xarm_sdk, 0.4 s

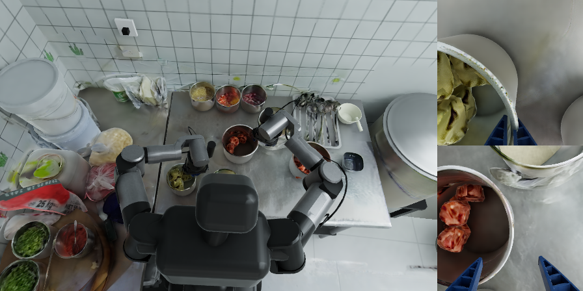R 498 -194 208, 25 7 -97, -32 -94 -15, 55. L 348 124 101, -1 15 -99, 23 -96 -15, 5. Camera -102 -18 1311, 46 2 -89, 5 -100 0
right.set_servo_cartesian([497.5, -194.4, 207.8, -171.2, -12.3, -20.7])
right.set_gripper_position(459)
left.set_servo_cartesian([348.1, 124.0, 101.5, -171.4, -1.6, 13.4])
left.set_gripper_position(41)

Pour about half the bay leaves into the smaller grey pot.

right.set_servo_cartesian([497.5, -194.4, 207.7, -171.3, -12.3, -20.6])
right.set_gripper_position(462)
left.set_servo_cartesian([347.5, 123.5, 98.3, -171.4, -1.4, 13.3])
left.set_gripper_position(0)
